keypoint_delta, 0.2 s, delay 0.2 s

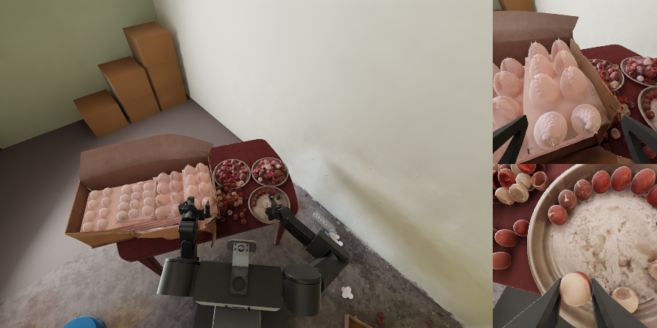R 148 1135 548, -36 82 45, 89 16 43, 31. L -232 920 493, 5 36 93, 100 -1 -5, 99. Camera 1204, 1 78 63, 100 -1 0

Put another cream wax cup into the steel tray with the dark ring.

R514518489507503501500501497
